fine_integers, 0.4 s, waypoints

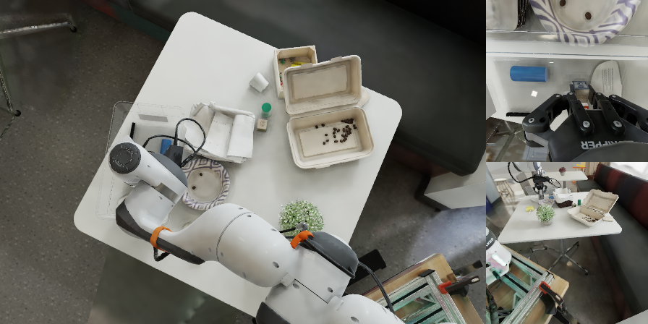R 695 342 37, 3 4 -100, -82 57 0, 29. Camera 419 194 1244, 16 -9 -98, -48 -88 0
69462,34206,3669,-14298,27419,351,2936

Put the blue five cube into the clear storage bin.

70331,34796,3169,-14145,27119,646,43
